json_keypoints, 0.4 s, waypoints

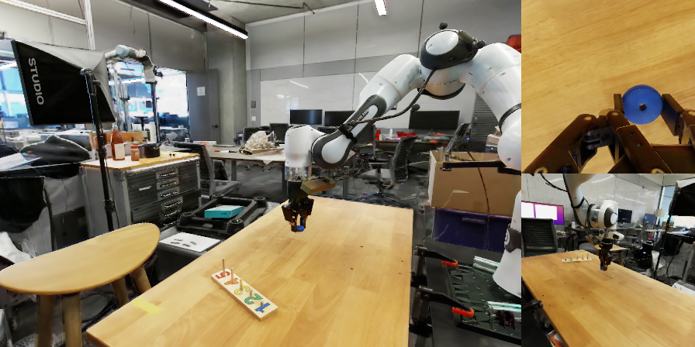R 592 -15 68, -3 0 -100, 32 95 -1, 38. Camera 251 809 441, 50 -84 -20, -86 -51 -1
{"arm": {"points": [595.7, -15.7, 188.0, 583.3, -42.7, 68.2, 601.6, 12.0, 67.8]}}

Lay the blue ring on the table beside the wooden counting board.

{"arm": {"points": [593.3, -103.7, 177.4, 589.5, -113.2, 57.4, 595.9, -93.9, 57.4]}}
